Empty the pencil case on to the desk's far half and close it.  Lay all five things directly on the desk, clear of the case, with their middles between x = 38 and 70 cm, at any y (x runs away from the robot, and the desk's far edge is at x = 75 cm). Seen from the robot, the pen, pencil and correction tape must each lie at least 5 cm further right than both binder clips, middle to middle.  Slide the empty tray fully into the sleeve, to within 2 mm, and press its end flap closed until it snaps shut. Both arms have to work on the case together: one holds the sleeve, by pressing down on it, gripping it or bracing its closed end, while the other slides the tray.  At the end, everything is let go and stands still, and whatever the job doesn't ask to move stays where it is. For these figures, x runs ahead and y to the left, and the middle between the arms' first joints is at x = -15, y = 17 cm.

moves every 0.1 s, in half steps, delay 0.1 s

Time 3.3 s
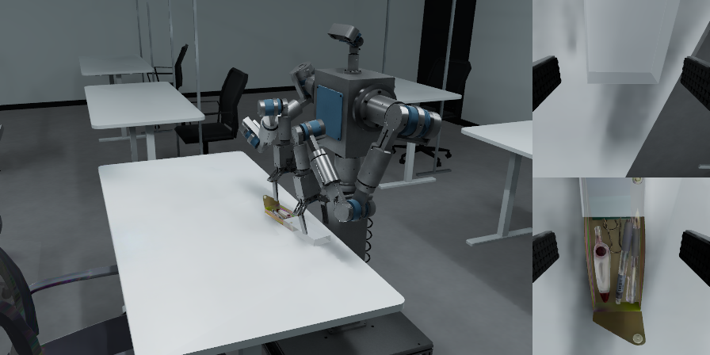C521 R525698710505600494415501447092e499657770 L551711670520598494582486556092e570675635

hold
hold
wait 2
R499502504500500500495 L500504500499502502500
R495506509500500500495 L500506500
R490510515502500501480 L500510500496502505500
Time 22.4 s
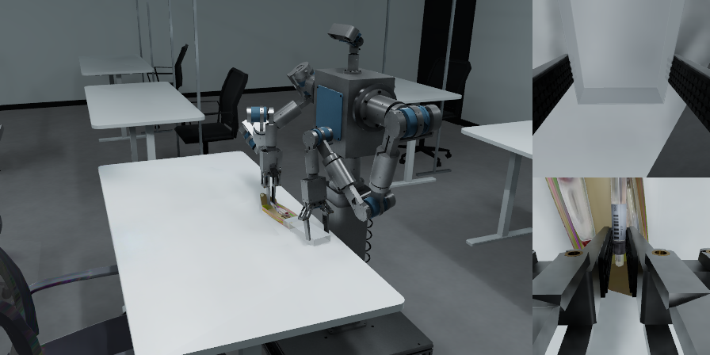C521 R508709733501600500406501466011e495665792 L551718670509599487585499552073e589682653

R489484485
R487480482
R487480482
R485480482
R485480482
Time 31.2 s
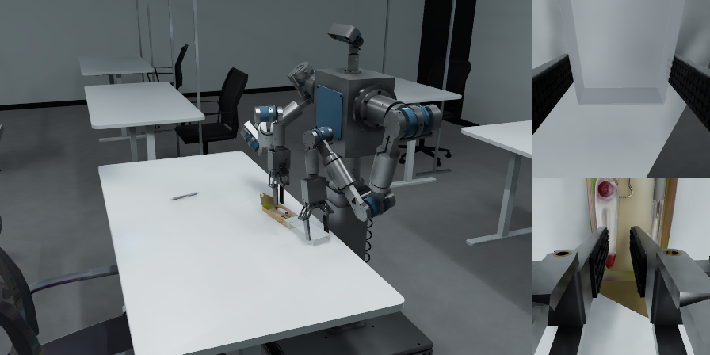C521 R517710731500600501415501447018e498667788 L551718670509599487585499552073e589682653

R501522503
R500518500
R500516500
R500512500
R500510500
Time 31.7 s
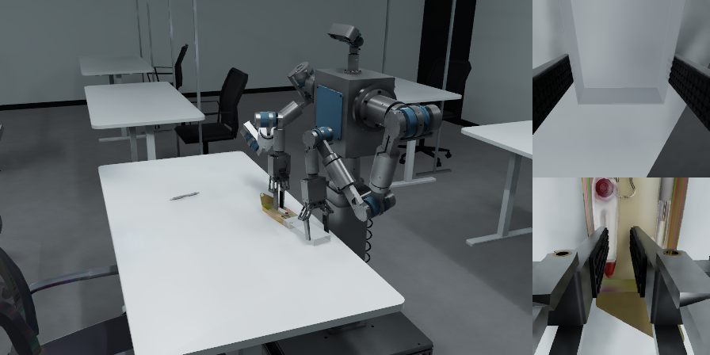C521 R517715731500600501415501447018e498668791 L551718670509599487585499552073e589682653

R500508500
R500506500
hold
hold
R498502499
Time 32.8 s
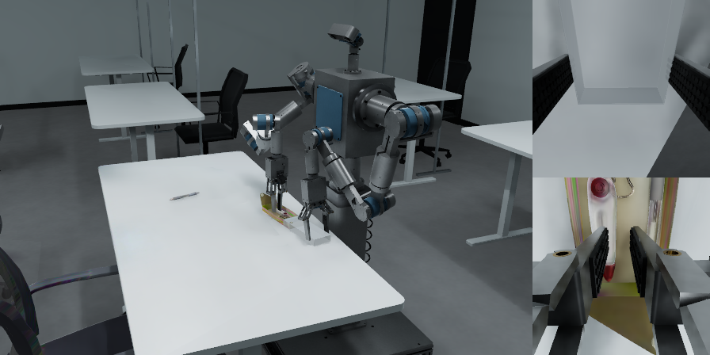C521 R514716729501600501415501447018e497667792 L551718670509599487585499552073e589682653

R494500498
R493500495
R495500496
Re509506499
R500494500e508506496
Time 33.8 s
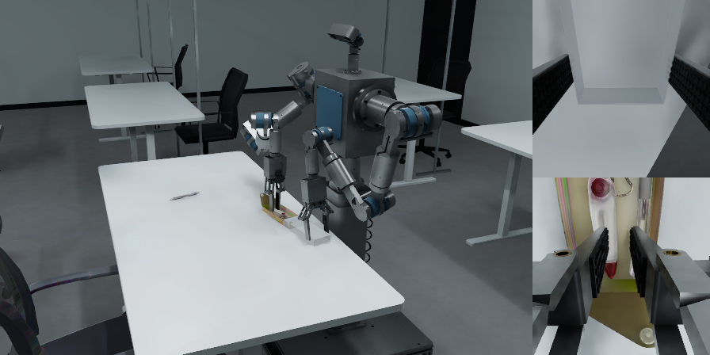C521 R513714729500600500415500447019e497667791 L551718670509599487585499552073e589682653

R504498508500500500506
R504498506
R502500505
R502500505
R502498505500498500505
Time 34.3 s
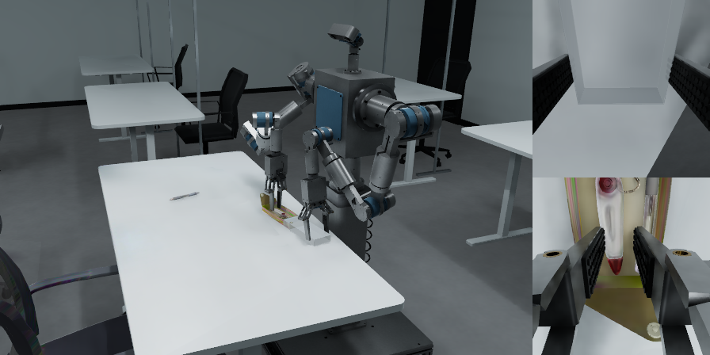C521 R514714731500600500416500446025e498667792 L551718670509599487585499552073e589682653

R503498503500498500505
R503500503
R500500504
hold
R500502500
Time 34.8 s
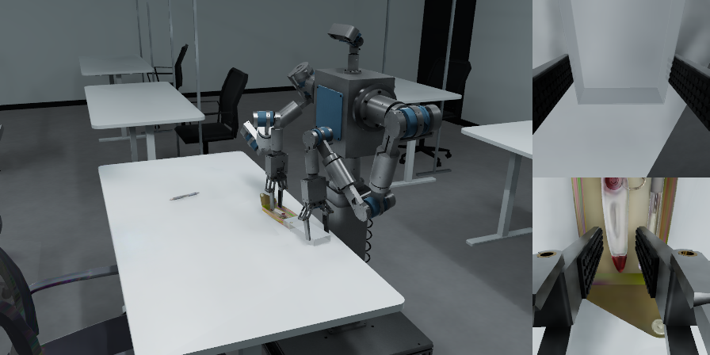C521 R514714732500600500416500446028e498668792 L551718670509599487585499552073e589682653

R502504501
R502504501
R500504500
R498506499
R500506500
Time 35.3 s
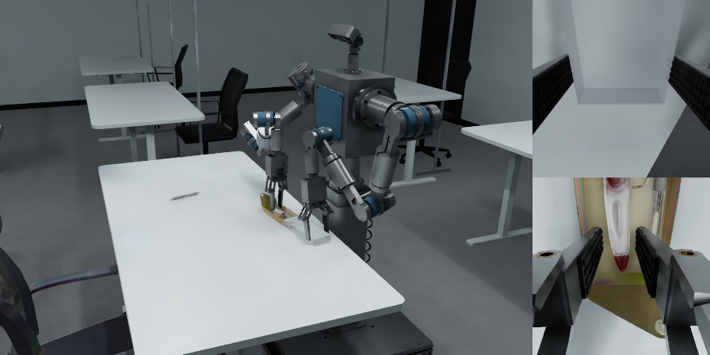C521 R515714732500600501416501446028e498668793 L551718670509599487585499552073e589682653

R500504500
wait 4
R501502498
R501502498500496500500
R501504498
R500508500
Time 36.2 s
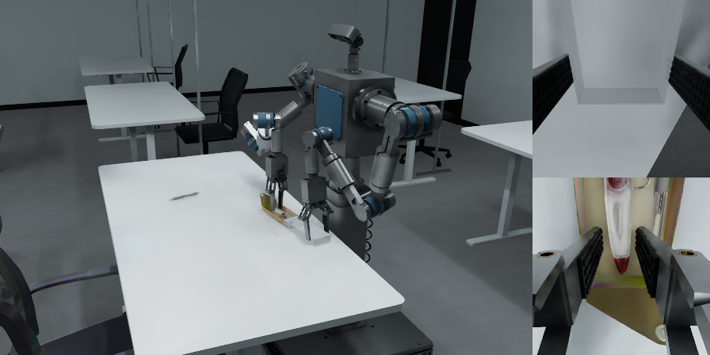C521 R515715732500600501417501444028e498668793 L551718670509599487585499552073e589682653

R500508500
R500508500
R500508500
R500508500
R500506500
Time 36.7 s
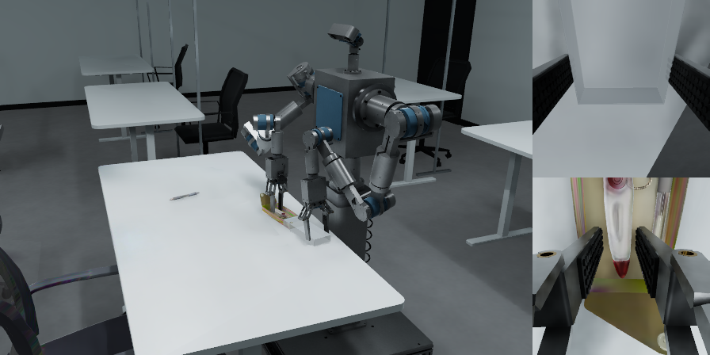C521 R515717732500600501417501444028e498669794 L551718670509599487585499552073e589682653

R500506500
R500504500500500500481
R501502498500500500481
R501500498500500500489
R500500500500500500492
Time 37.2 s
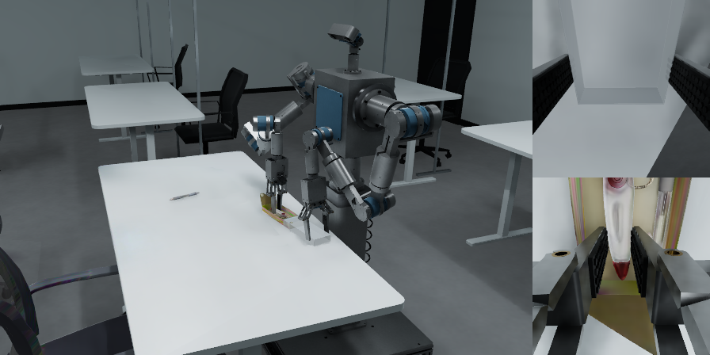C521 R515718732500600501417501444019e498669795 L551718670509599487585499552073e589682653

R500502500500500500492
R500502500500498500491
R501488498
R501476498
R501472498
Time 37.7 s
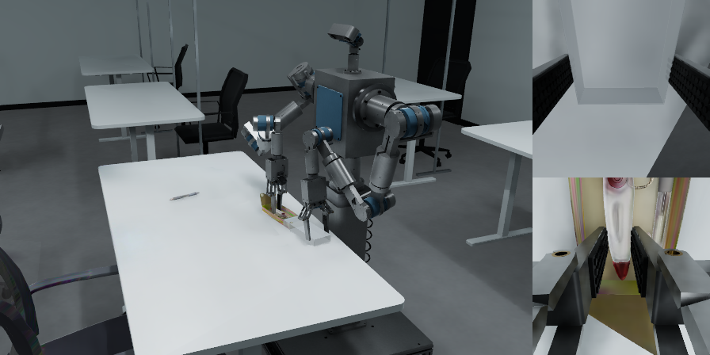C521 R515716732500600501417501444019e498668793 L551718670509599487585499552073e589682653

R501472498
R501472498
R495478492
R489482485
R487484484
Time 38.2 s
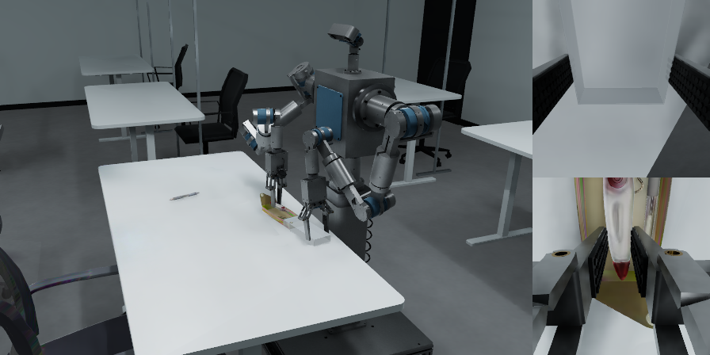C521 R513710730500600501417500445019e496665789 L551718670509599487585499552073e589682653

R487484484
R485484484
R485484484
R485482484
R485482482
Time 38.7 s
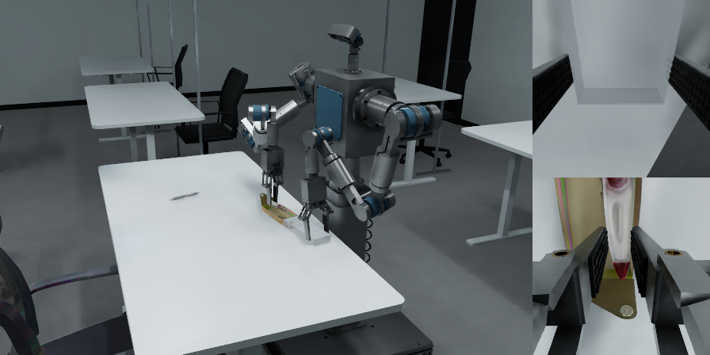C521 R510706726500600501417500445019e494662785 L551718670509599487585499552073e589682653

R485482482
R485484484
R485484484
R485484482e505494481
R485482482e506494479
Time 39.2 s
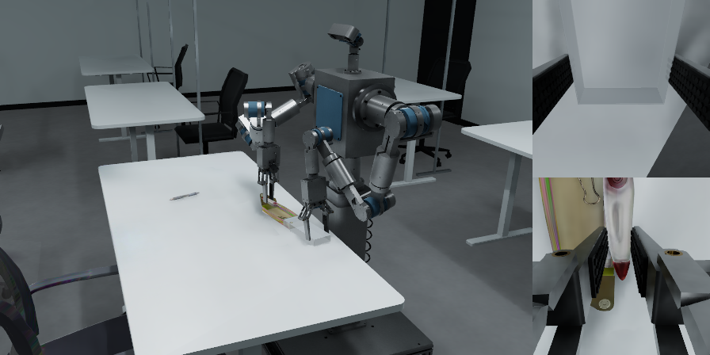C521 R505701721500600501417501444019e492658781 L551718670509599487585499552073e589682653

R490488488
R496494494
hold
hold
hold
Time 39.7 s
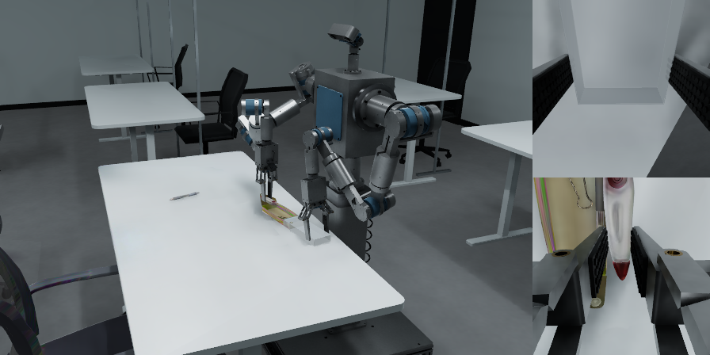C521 R504700720501600501416501445019e491657781 L551718670509599487585499552073e589682653

hold
R483504500500512500490e495500507
R431512502499538497490e485498524
R365520513498572495490e472496547
R308530539499600497490e462490567
R270538578501614498490e459486581
R258542621500620500490e461482588
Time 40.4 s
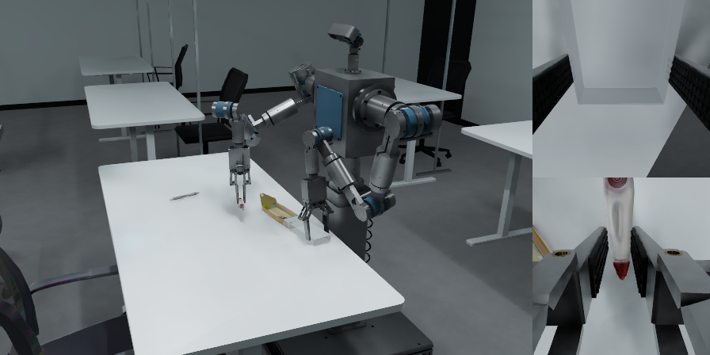C521 R460707731503600498403503524019e485655793 L551718670509599487585499552073e589682654

R274542657502616501490e467482588
R312538671504600501490e475480578
R366528653504578501490e483482562
R424518600504546501490e490488537
R473506539502518501490e495494513
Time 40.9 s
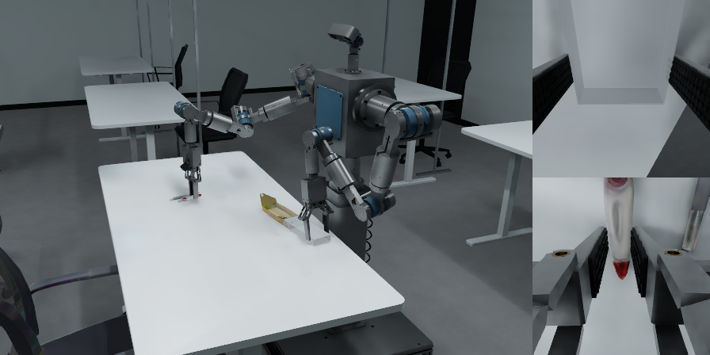C521 R423715765501600500442501581019e480652809 L551718670509599487585499552073e589682654

R495500507
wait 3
R500504500
R500506500
R500512500
R500516500
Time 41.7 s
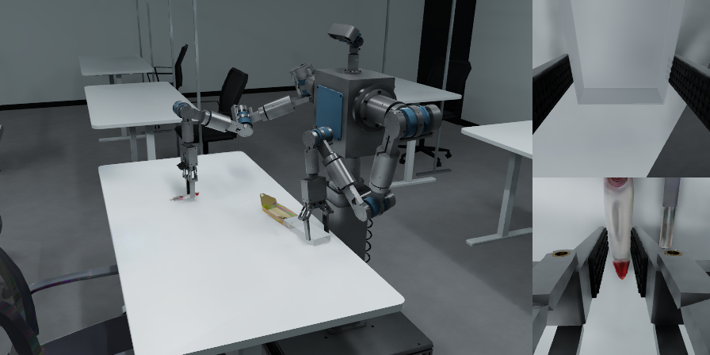C521 R422716765500600500443500582019e480652809 L551718670509599487585499552073e589682654

R500514500
R500510500e509510486
R500506500500498500514e508508486
R503502499500500500514
R500500500500500500511
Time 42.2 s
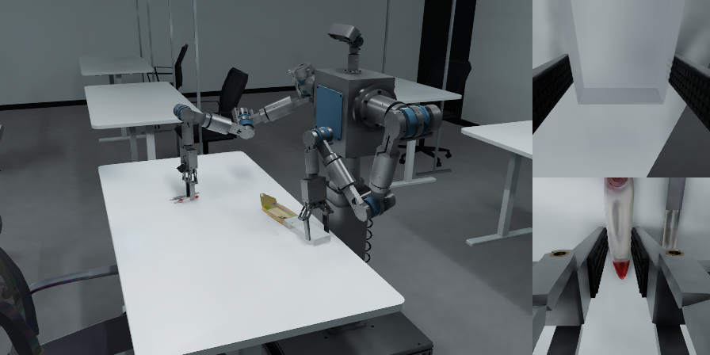C521 R422718765500600500442500581029e481653808 L551718670509599487585499552073e589682654

hold
hold
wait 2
R500488500
R500476500
R500472500
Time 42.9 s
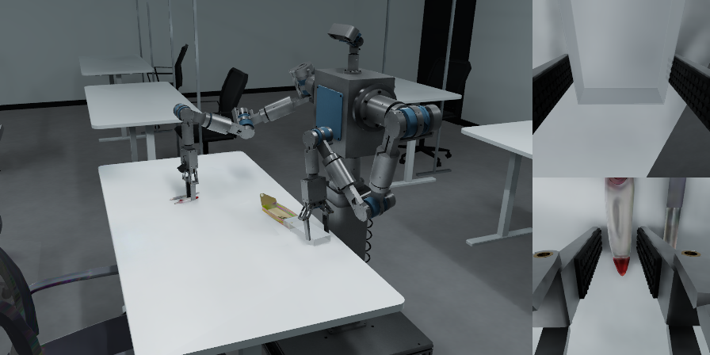C521 R422716765501600500442500581030e481653808 L551718670509599487585499552073e589682654

R500472500
R500474500
R500474500500500500489e498496482
R498472499500500500489e499496480
R501474498500502500492
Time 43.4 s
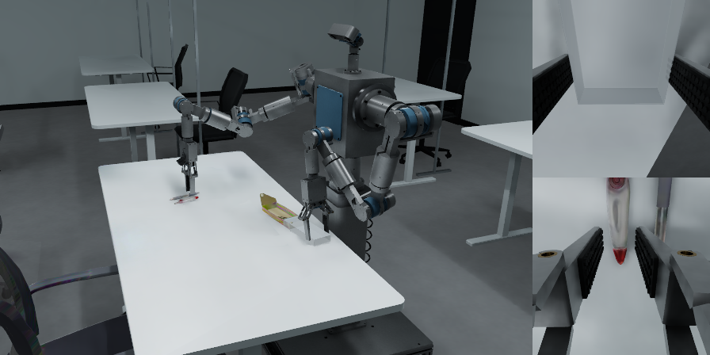C521 R422708765501600500442501581019e480650806 L551718670509599487585499552073e589682654

R500486500
R500496500
hold
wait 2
R509500488500492500500e501502496
R537504458500476500500e509512486
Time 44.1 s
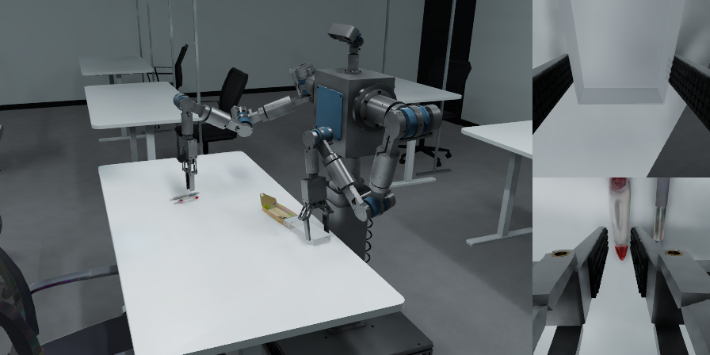C521 R424707763500600500439500579019e481652803 L551718670509599487585499552073e589682654

R579508421502454501500e521526474
R622512392502434501500e532536461
R663514380503418499500e543542454
R698516382503406499500e550546453
R722514400501400498500e556546453
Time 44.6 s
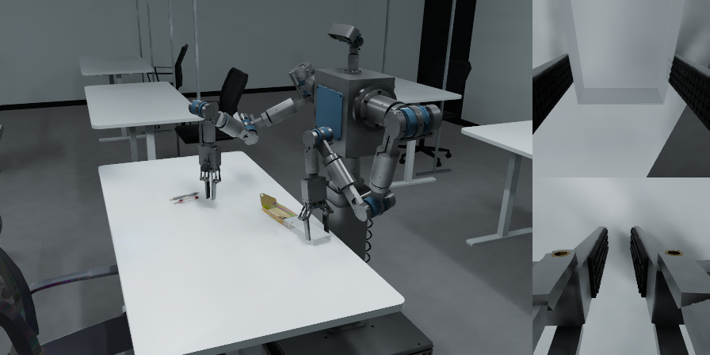C521 R458709737499600501404499528019e488659796 L551718670509599487585499552073e589682654

R729510426499402497500e557542455
R718504454499408497500e556536459
R686500478499420497500e550528463
R641498493499438497500e538520472
R584498499501464498500e523512483
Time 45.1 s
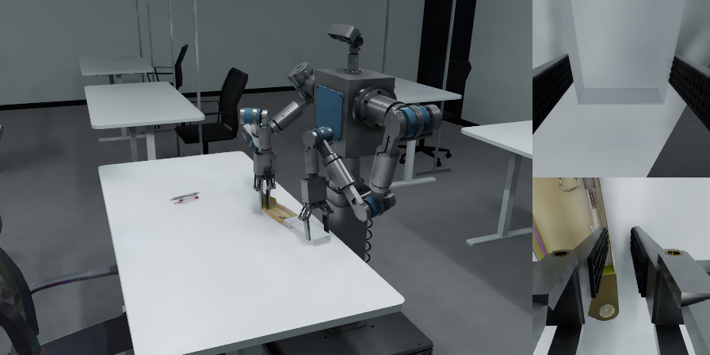C521 R511710726500600500413500450019e500667786 L551718670509599487585499552073e589682654

R532500501500486500500e510504491
R506500500
hold
hold
hold
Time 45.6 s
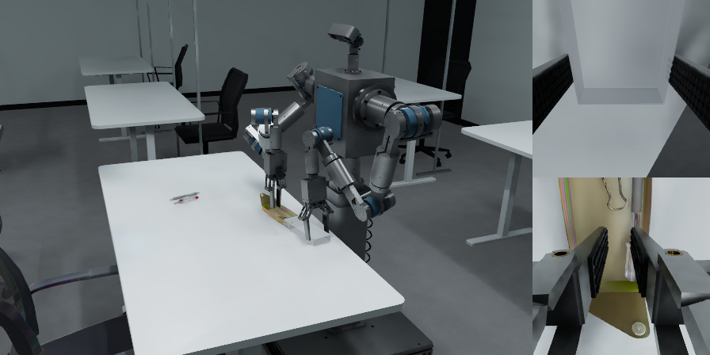C521 R513710726501600500415500447019e503669785 L551718670509599487585499552073e589682654

R499510502
R499518502
R499522502
R499524502
R499514502
R500504500e492496504
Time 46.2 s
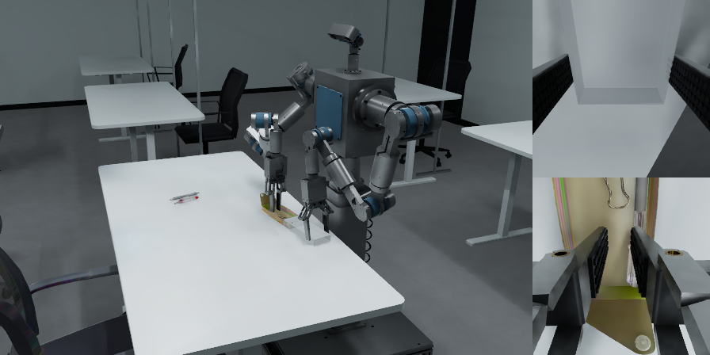C521 R514715727500600500415501447019e503670787 L551718670509599487585499552073e589682654

R495502496e489492502
R491502495
R494504498
R498506499
R500506500
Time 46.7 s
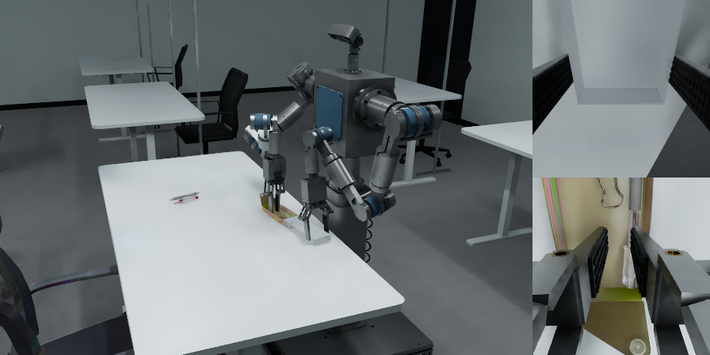C521 R512715726500600500415500447019e502669788 L551718670509599487585499552073e589682654

R500506500
R500504500
hold
R504500501
R506500502500504500500
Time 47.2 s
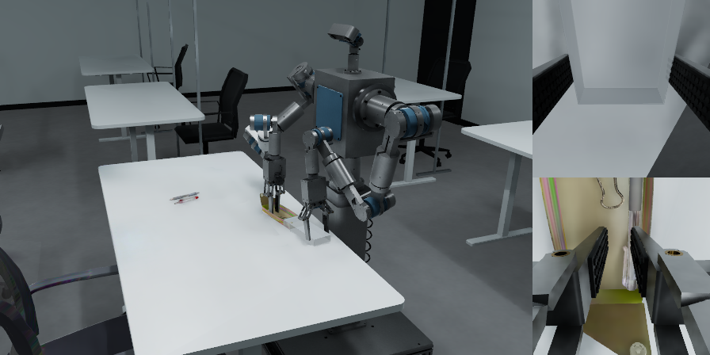C521 R512716726500600500415500447019e503670788 L551718670509599487585499552073e589682654

R511502506500510500500
R514502509500512500500
R515500510500512500500
R517500511501514498500
R511502506500508500500e497500503
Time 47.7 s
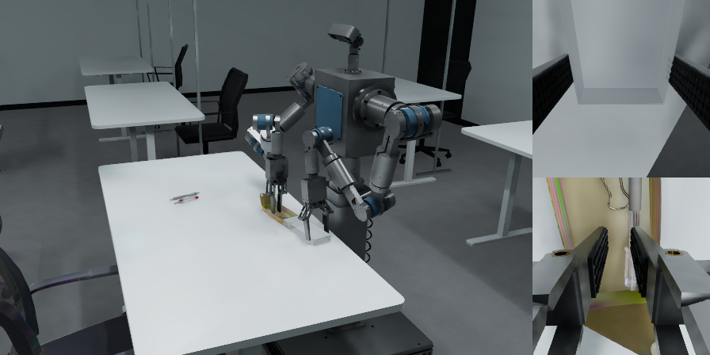C521 R515716727500600499410500457019e504671789 L551718670509599487585499552073e589682654

R507502505500506500500e492496504
R506500507502506501500
R505500504
hold
R501494503
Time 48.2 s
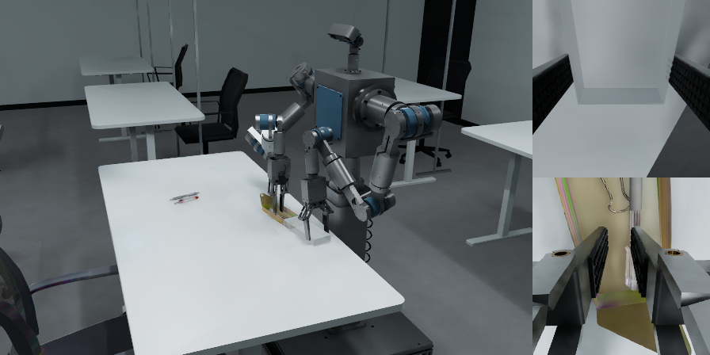C521 R516716728500600500408499460019e504671789 L551718670509599487585499552073e589682654

R501486503
R497490497
R494496493500498500500
R495500496500496500500
R495500496e483492504
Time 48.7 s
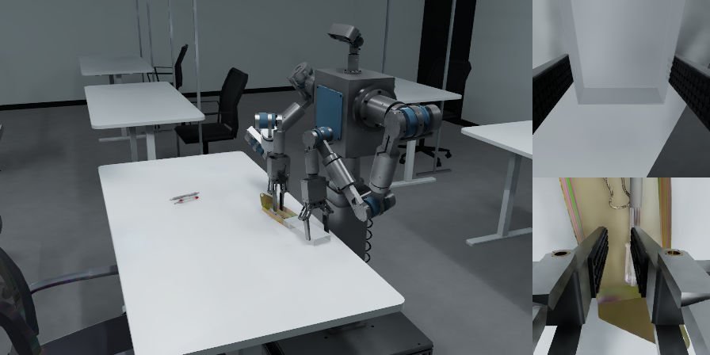C521 R516715728500600501409500459019e503670788 L551718670509599487585499552073e589682654

R495500496500498500500e483490504
R494500498
R495502496500498500500
R497502497
R497500497500498500500
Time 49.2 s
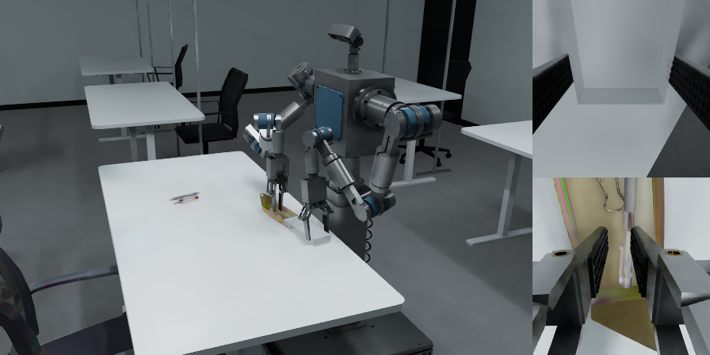C521 R515715727500600501410500457019e501669788 L551718670509599487585499552073e589682654

R497500497
R495500496500498500500
R496500499500496500500
R496500499
R497502497
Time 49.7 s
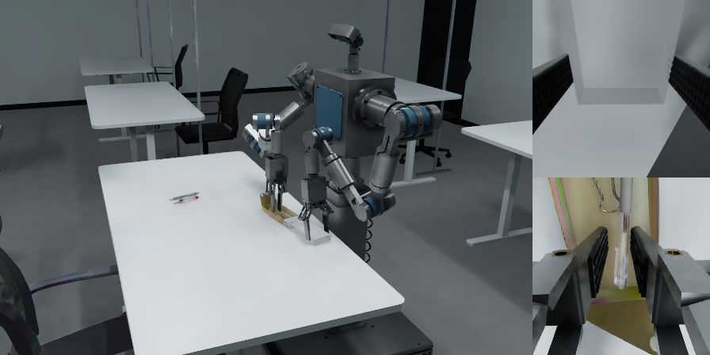C521 R514715727500600501411500455019e501668788 L551718670509599487585499552073e589682654

R497502497498498499500
R497500497
hold
hold
hold
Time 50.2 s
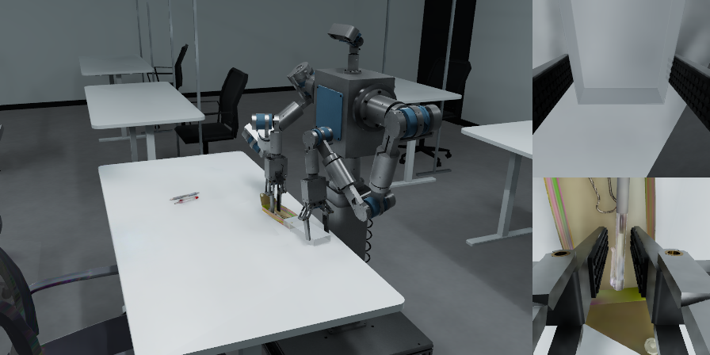C521 R514715726500600500411500455019e501668788 L551718670509599487585499552073e589682654

hold
R501502498500504500500
R503502497502508501500
R501504496
R501508498
R500510500
R500512500
